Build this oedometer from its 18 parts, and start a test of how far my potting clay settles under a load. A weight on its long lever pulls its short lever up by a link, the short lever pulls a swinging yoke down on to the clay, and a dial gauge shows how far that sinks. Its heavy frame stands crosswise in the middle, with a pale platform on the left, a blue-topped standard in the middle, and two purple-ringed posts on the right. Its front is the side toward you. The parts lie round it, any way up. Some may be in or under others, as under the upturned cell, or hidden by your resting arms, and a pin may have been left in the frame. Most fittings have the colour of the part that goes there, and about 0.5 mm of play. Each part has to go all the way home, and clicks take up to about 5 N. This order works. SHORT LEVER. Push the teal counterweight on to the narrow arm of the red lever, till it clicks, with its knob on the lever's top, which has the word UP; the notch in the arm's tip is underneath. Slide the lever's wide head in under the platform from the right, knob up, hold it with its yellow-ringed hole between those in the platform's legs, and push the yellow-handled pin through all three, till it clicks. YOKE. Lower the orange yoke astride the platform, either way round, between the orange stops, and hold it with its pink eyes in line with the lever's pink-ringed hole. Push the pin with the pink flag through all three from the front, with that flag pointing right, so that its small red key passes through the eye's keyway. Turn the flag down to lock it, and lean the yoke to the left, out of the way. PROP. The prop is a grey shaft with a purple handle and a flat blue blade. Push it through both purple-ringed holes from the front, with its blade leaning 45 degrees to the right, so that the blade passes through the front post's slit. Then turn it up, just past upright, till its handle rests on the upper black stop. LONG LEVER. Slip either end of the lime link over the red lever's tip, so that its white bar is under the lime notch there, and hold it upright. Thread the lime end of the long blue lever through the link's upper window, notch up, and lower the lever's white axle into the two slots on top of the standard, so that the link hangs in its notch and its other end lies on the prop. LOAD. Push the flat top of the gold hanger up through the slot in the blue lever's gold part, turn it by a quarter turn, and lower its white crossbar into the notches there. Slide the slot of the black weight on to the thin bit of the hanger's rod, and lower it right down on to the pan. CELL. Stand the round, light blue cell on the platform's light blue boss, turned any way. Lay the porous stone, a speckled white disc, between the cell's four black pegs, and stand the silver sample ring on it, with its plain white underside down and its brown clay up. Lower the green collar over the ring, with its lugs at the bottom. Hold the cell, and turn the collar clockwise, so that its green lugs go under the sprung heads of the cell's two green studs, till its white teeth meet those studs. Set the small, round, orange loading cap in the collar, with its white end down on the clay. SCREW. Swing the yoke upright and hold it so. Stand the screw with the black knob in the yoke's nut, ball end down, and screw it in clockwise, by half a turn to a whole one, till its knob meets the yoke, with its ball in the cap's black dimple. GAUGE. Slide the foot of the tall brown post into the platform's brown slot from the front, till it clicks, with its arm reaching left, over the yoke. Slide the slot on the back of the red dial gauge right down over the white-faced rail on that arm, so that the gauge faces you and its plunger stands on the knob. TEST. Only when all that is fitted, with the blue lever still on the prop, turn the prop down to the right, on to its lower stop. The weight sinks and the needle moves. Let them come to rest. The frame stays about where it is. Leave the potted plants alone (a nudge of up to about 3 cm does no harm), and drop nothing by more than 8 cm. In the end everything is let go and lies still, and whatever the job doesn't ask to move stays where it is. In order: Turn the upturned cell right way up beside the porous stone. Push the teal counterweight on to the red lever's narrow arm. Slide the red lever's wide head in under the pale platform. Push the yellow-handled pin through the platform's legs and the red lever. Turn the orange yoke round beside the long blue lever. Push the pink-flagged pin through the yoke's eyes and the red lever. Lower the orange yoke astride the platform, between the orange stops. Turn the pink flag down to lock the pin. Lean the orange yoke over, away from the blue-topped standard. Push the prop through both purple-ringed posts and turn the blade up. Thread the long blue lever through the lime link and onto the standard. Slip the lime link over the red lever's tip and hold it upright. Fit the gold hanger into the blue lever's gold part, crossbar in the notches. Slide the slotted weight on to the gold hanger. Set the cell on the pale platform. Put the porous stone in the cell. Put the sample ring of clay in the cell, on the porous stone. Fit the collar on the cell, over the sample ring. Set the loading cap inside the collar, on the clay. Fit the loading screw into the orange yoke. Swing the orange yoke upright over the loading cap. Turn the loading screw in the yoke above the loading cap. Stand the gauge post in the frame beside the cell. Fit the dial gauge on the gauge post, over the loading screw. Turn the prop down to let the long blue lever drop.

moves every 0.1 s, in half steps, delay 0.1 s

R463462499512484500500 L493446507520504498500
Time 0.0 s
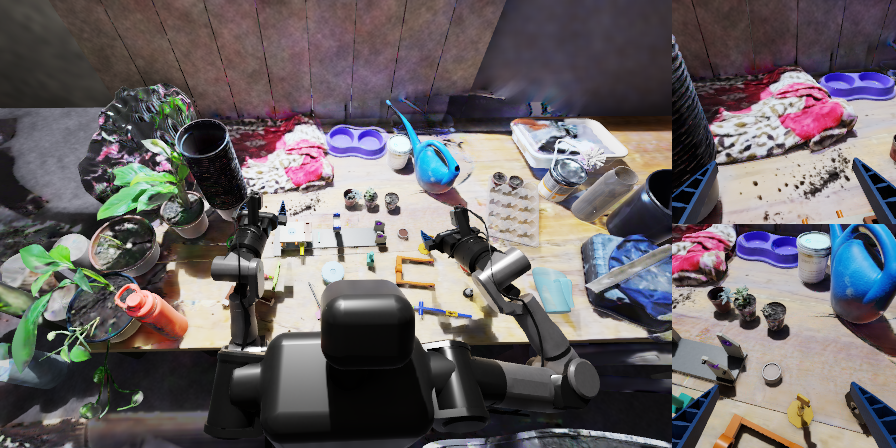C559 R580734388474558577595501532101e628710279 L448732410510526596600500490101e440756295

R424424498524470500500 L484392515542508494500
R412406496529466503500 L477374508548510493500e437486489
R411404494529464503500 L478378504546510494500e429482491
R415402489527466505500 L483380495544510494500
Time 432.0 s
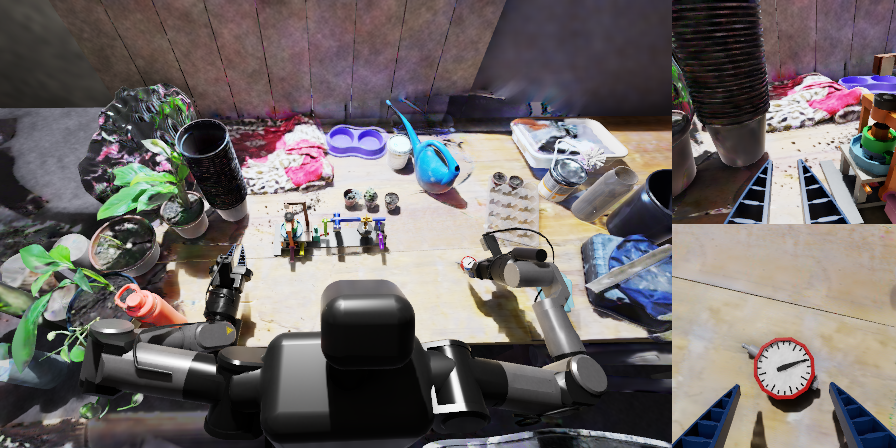C559 R621776374485586548595499531069e629706276 L427745376506506600600503494019e385689285

hold
hold
R496516511
R494534521500500498500
R492534522
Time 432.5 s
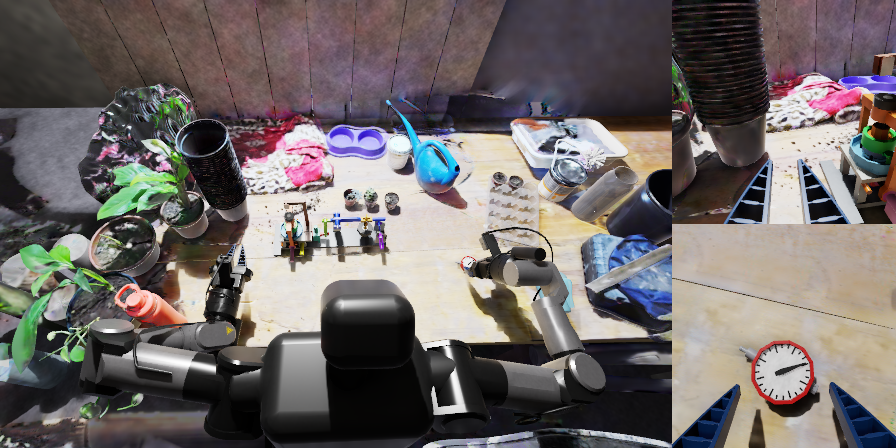C559 R621778376485587548595499532069e629707278 L427745376506506600600503494019e385689285

R491528518
R494520513
R494516509
R497508505502500500460
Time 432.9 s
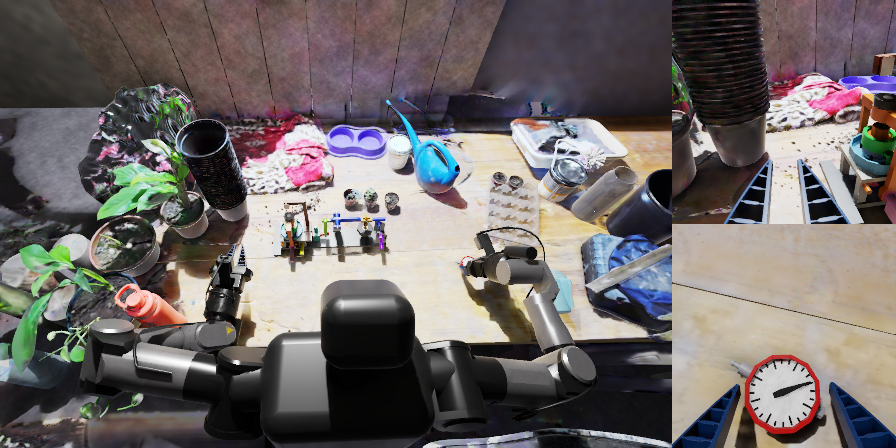C559 R620783379485587548595499532069e628710281 L427745376506506600600503494019e385689285

R498504502502500500460
R498502498500500500460
R498502498498500500460
R500504498500500500460
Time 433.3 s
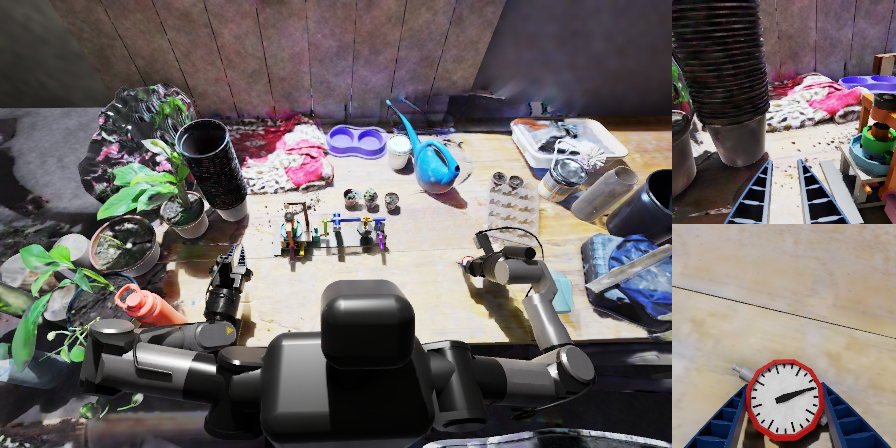C559 R620783379486586548595498532054e628711281 L427745376506506600600503494019e385689285

R500504498500500500460
R500498498
R500492498
R500476498
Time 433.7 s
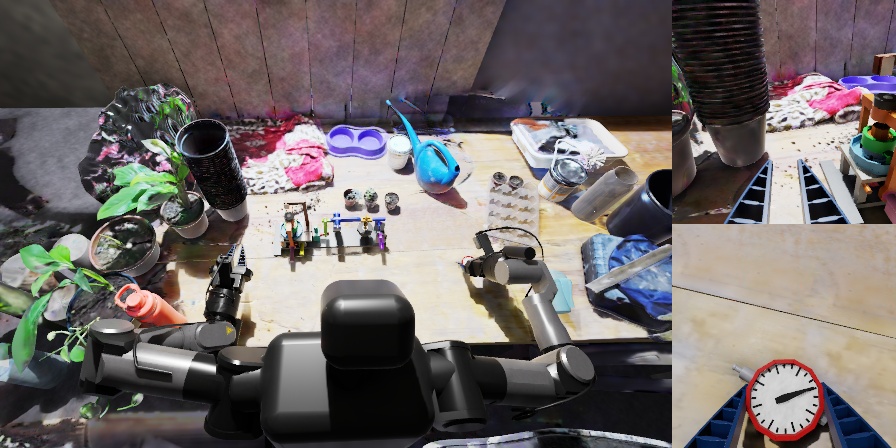C559 R620783379486586548595498532054e628711281 L427745376506506600600503494019e385689285

R500462502
R503450504
R502444502
R502462502
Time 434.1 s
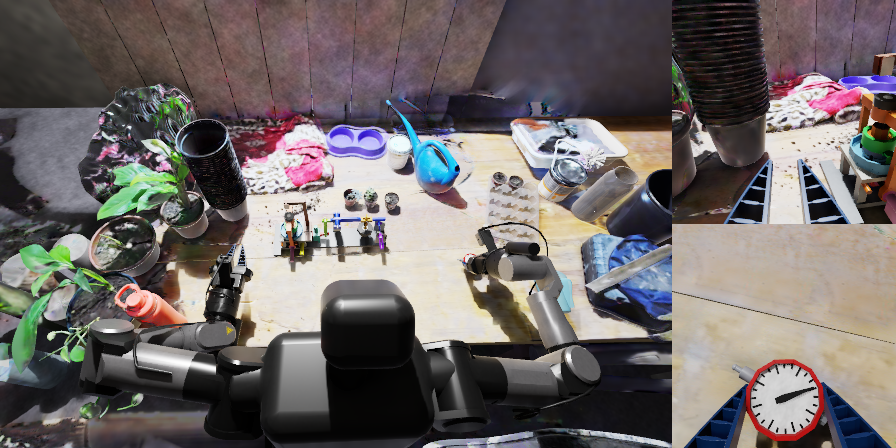C559 R620776379485587548595499532054e629707281 L427745376506506600600503494019e385689285

R500486502
hold
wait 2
R451484497502480498490 L526478518478500492500
R403470492503458493490 L553458533454500484500
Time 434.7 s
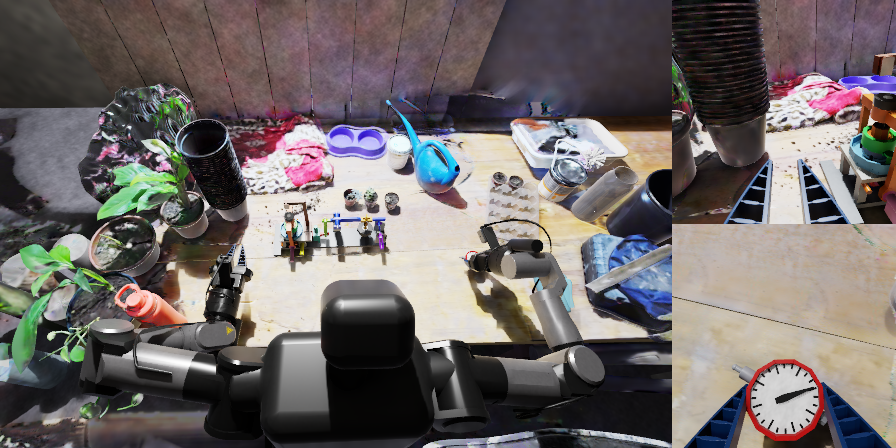C559 R618772379485586548594498534054e629705281 L428746377505511599600502495019e386687285

R382464491504450491490 L573426545454502480500
R383464493507450493490 L575426545449502479500
R380464492511448492490 L588420547442502474500e517454525
R382462491512448490490 L605410550433504470500e523468557
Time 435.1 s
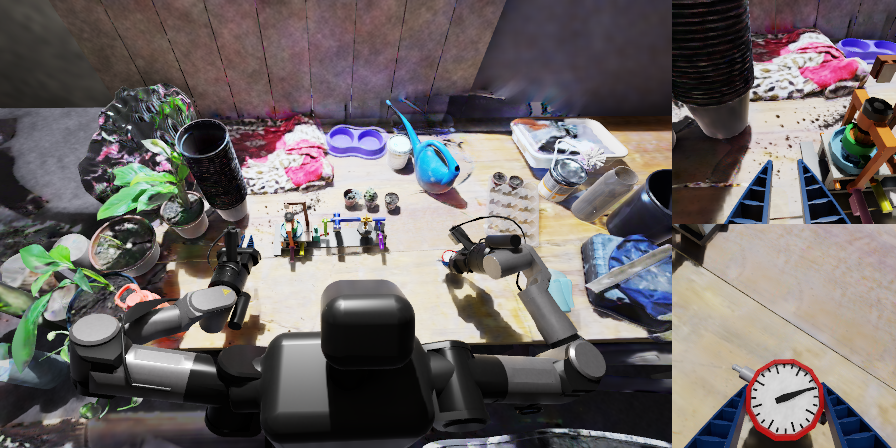C559 R595766377473586543576491564054e630703284 L435740383505540592600493498019e387676285

R382462491514448489490 L625398550424504465540e534480593
R383462495518448488490 L657388546415508457540e551488633
R383462493520448486490 L691384530405512450537e573492661
R379460494522448486490 L723386510398516444518e599492683
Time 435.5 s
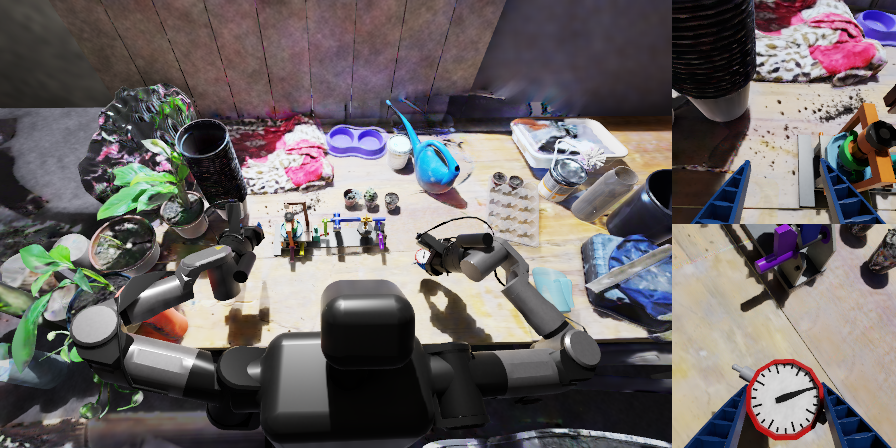C559 R571759374465585540546478586054e628703291 L437735391500561579599488510057e391674294

R379460494524448487490 L749398474393520438507e617494684
R379460494526448487490 L760414444395524438500e632494673
R381462494528450487490 L743436418400524443500e630500645
R381460494530450486490 L694462417414518455500e616510611
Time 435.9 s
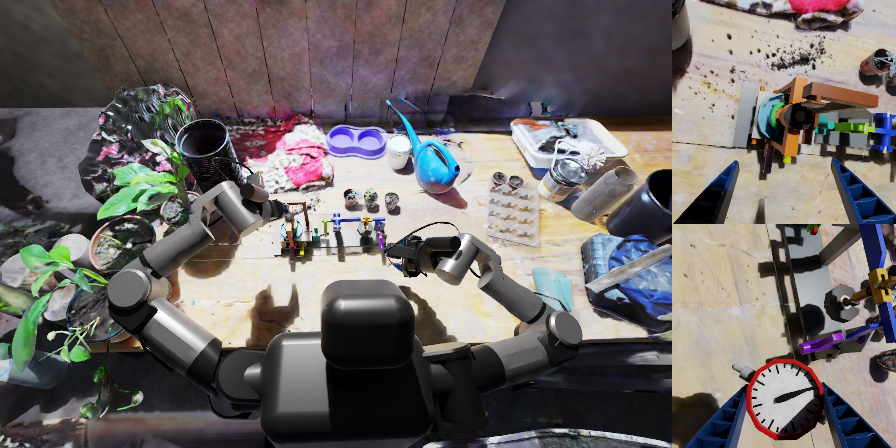C559 R547752372459582540509460591054e624706303 L464728389520590538593470521069e403676317

R382462491532452486490 L619494441440506470500
R384462491532454488490 L576516451446498482500
R384462489534454486490 L576520449446498482500
R384462491536454485490 L578520449446500482500
